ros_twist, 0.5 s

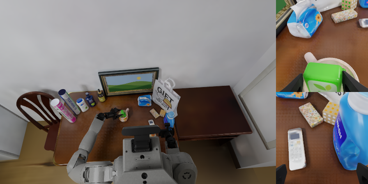R 359 -239 177, 78 1 -63, 0 -100 -2, 89. L 569 156 142, 34 -85 -40, -94 -31 -14, 49. Camera -86 16 1476, 55 -3 -83, -8 -100 -2

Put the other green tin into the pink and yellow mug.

right_twist: {linear: {x: 0.000, y: 0.000, z: 0.000}, angular: {x: 0.00, y: 0.00, z: 0.00}}
right_gripper: {position: 0.089}
left_twist: {linear: {x: -0.001, y: 0.008, z: -0.028}, angular: {x: -0.07, y: -0.01, z: 0.00}}
left_gripper: {position: 0.064}
